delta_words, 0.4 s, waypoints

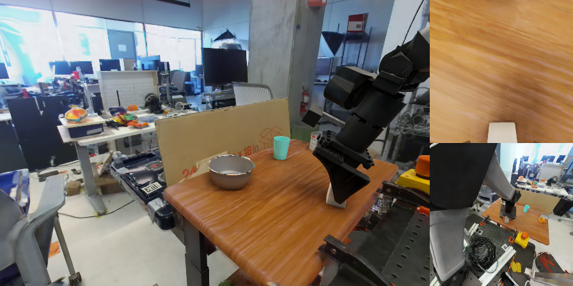R 262 239 381, -36 91 20, 48 0 88, 73. Camera 274, 0 33 94, 100 1 0

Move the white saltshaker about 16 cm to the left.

R right 14 up 22 near 8 tipaway 0 open 1
